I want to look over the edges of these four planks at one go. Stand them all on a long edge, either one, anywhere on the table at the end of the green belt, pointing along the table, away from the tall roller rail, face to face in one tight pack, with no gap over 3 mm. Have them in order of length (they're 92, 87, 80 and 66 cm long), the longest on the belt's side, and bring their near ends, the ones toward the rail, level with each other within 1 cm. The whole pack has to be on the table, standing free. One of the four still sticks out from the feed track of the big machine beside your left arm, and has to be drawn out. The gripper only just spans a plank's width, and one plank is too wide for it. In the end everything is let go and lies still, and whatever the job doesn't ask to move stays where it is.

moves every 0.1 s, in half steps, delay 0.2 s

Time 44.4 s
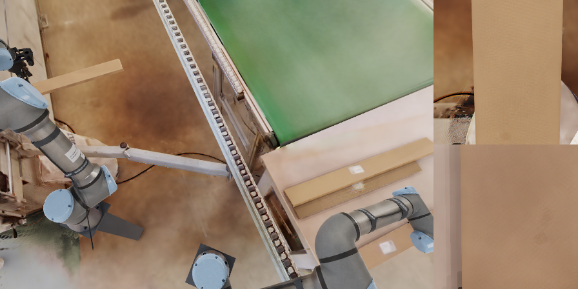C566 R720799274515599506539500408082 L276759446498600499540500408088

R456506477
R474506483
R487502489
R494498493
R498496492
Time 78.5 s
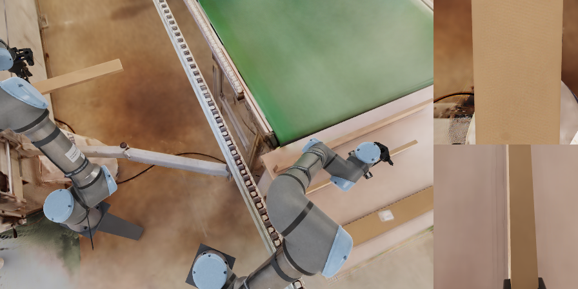C566 R665782342538592512539496408019 L276759446498600499540500408088

R500510498
R502508498
R502504498
hold
hold
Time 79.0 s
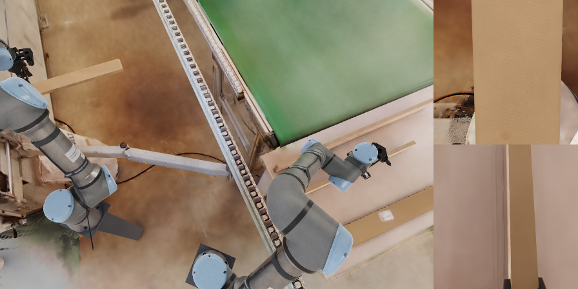C566 R665784342538592512539496408019 L276759446498600499540500408088

hold
R500500498500500502514
R500498498500500502507
R500464498500500502507
R500430498500500500507
R513410485503518503507
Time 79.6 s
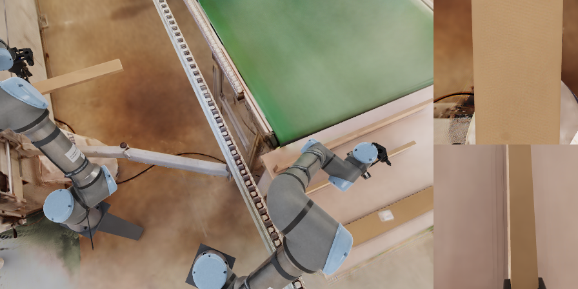C566 R665784342538592512539496408019 L276759446498600499540500408088

R526392472505536505500
R546426449508564508500
R560462429509586512500
R571496416510602516500
R577520407510612518500
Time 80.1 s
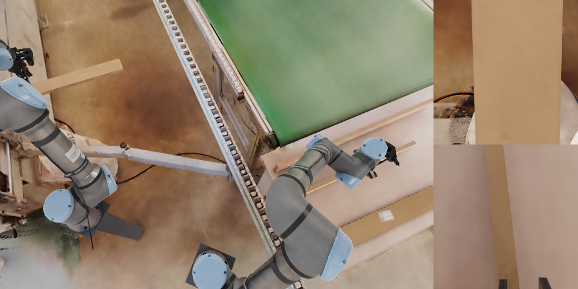C566 R668773338537593507522498403026 L276759446498600499540500408088

R580536402511616520500
R580540400512618518500
R582544400512620518540
R580544400512620518540
R579544402513618520540
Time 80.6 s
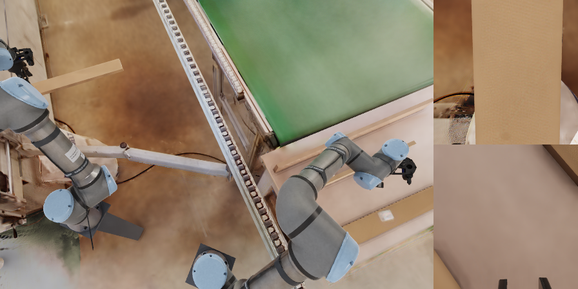C566 R680777324527596493464503407026 L276759446498600499540500408088

R579544404511616520540
R569540415510604518540
R563534422508592517539
R546526440507572511525
R535518455506554509521
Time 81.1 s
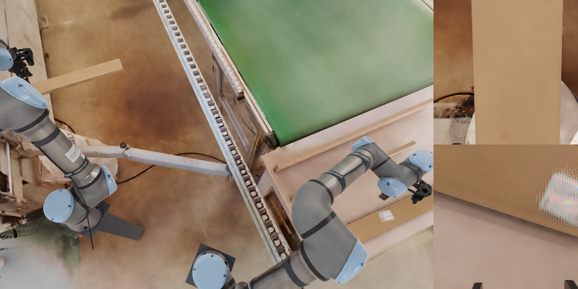C566 R691784310511598487418501442066 L276759446498600499540500408088

R522510472503534505517
R513504483503520503507
R506500490500510502500
R503498495
R502498498
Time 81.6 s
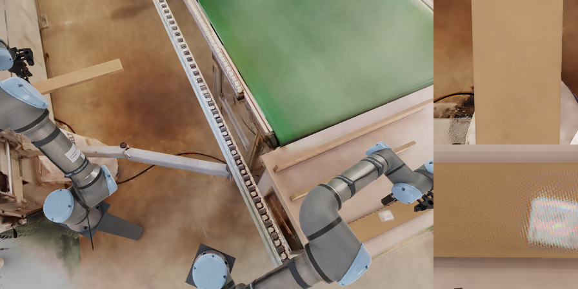C566 R695787305505599487408499462087 L276759446498600499540500408088

hold
hold
hold
hold
hold
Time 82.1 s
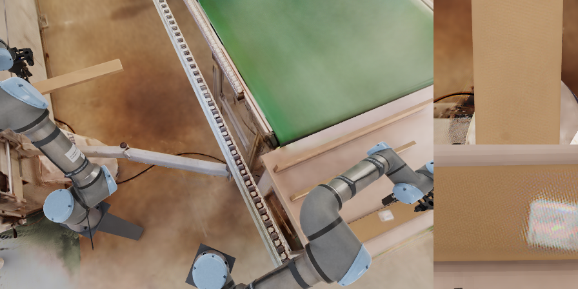C566 R695787305504599487407499463087 L276759446498600499540500408088

hold
R500520500
R500540500
R500560500
R500576500
R500572500
R500564500
R505546485
R510530471
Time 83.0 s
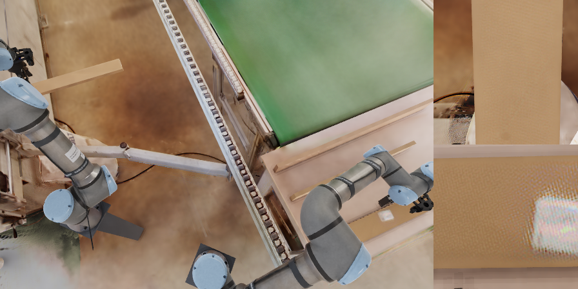C566 R696795305504599487407499463087 L276759446498600499540500408088

R517518449
R525512431
R531508417
R534508406500498500500
R538504403
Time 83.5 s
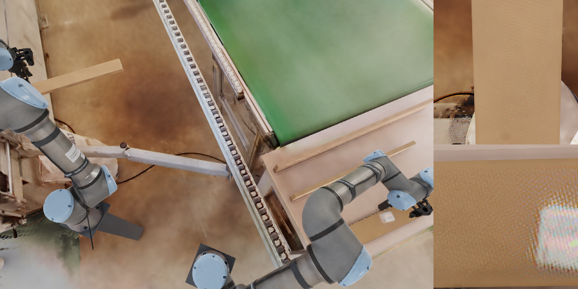C566 R698799299504599487407499463087 L276759446498600499540500408088

R540502405500496500500
R535500416
R529502430
R520502450
R513502468
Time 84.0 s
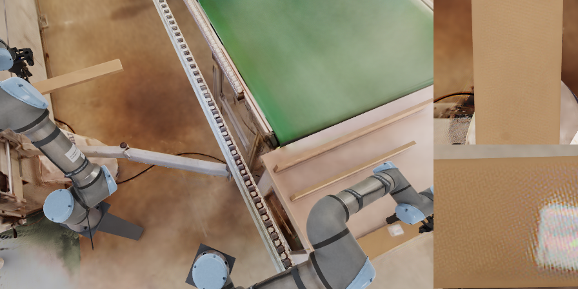C566 R704799285504599487408499461087 L276759446498600499540500408088

R506502482
R504502491
R501502496
hold
hold
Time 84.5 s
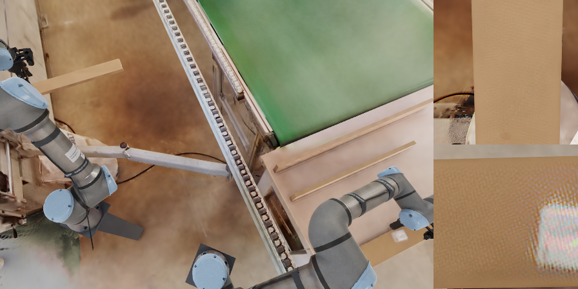C566 R705799282504599487408499461087 L276759446498600499540500408088

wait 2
R500466502502498498500 L498518500
R499434504503496497500 L498534500
R506426488516478488500 L498552500
R515426474530462479500 L498564500
R524442454544442468500 L498570500
R532454440554428459500 L498572498
R535462429561418453500 L498566498
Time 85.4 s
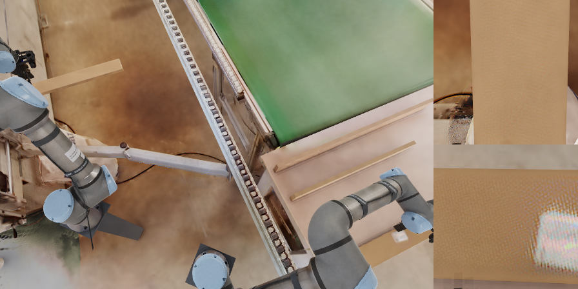C566 R706792280510599495412507452087 L276764446498600499540500408088

R536464424565414451500 L498560498
R537466420566412448500 L500544498
R537464420566410446500 L500530498
R533472427568410446500 L500516500500500500460
R526486433568410446500 L500508500500500500460
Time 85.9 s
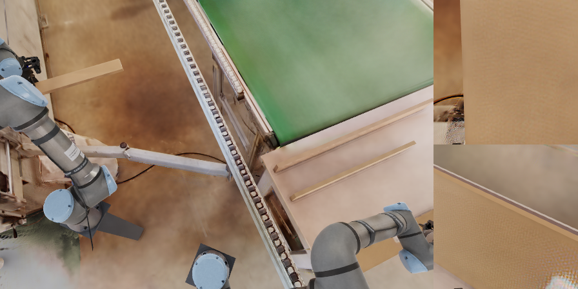C566 R712787269526590536445544429087 L276773446498600499540500408088

R520502452568412448460 L500502500500500500460
R513516466566412448460 L500498500
R506526480559422454460 L500492500500500498460
R502530491554432459490 L500484500501500496460
R499526496542448468467 L500484500501500496460
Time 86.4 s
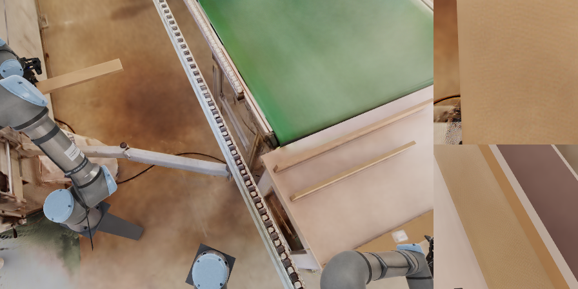C566 R715788261520564574494576436079 L276773446497600499540500408078

R500520498532462476481 L500486500
R500512500521476485495 L500488500
R500506500512486491500 L500490500
R500502502507492494500 L500490500
L498492500
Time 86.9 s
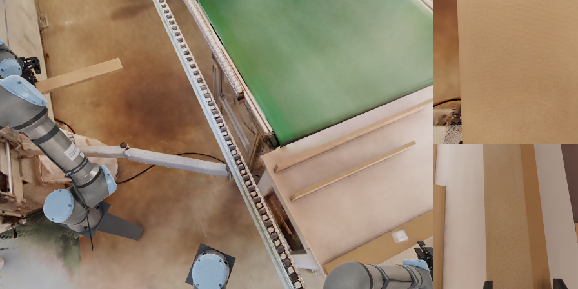C566 R715792260509547588518586452046 L276773446500600499539500408079

L498494502
hold
hold
hold
hold
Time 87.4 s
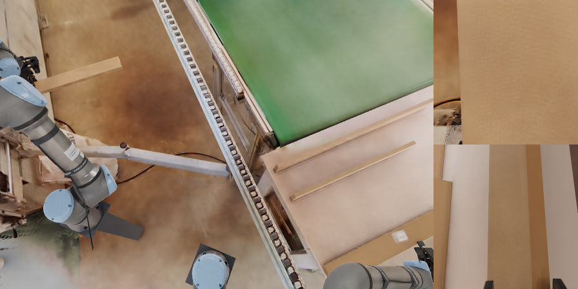C566 R715792260508546589520586454046 L276771446500600500540500408079

hold
R498506502 L520502508
R495516505 L541502517
R490524521 L563502525
R483532535 L579502531
R481534543 L601502539
R480534548 L619502547
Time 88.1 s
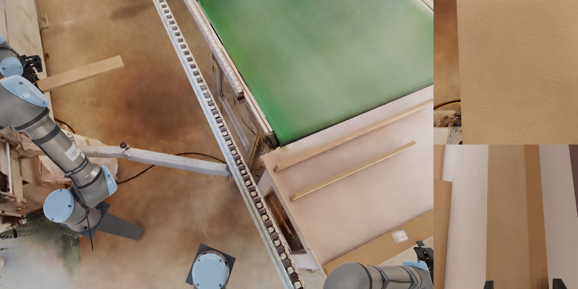C566 R715794261508546589520586454046 L280771448499600500539500408079

R484524536 L633502552
R489514525 L642502556
R492484520 L647502559
R494456518 L649500561
R493440516 L644480556
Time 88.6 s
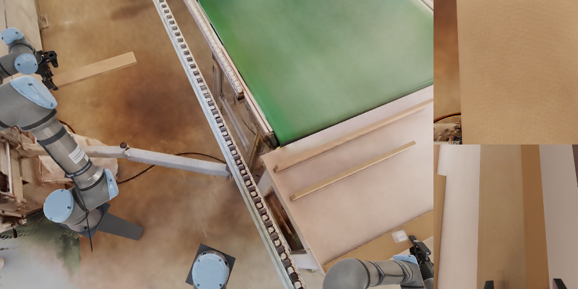C566 R712798267508546589519586454046 L299771456499600500539501408079

R493434516 L640458550
R495444513500500500460 L617410537
R498456509500500500460 L596372524
R499470506500500500460 L575348514
R499478504 L559336507
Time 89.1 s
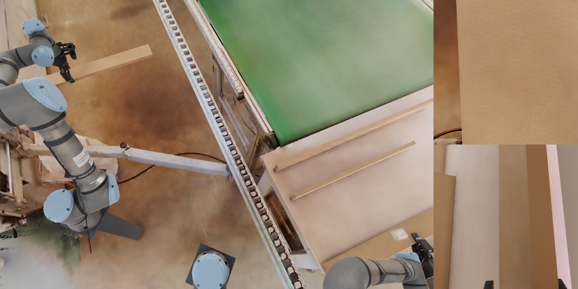C566 R711791269508546588519586453046 L319765464499600500539500408079

R499462504500500500461 L539374501
R498446502500500500475 L526414498
R500450502500500500480 L514450497
R500456502500500498480 L508476498
R500470502500500498480 L504488499
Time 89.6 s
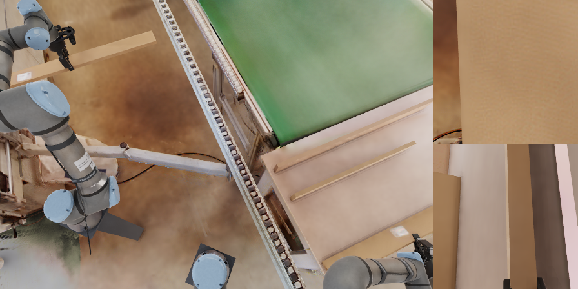C566 R711787269508546588519586453019 L326746465499600500539500408079

R500480502 L502494500
R500484502
R500488502
R501488504
R500492502
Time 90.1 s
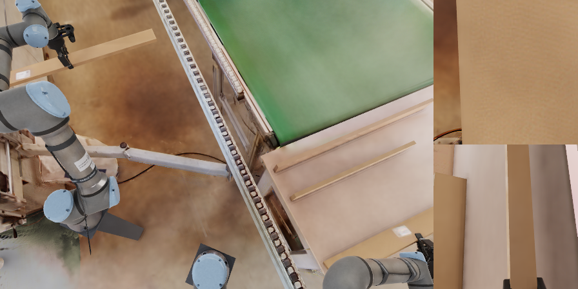C566 R711784269508546588519586453019 L326744465499600500540500408079

R500496502
hold
hold
hold
hold
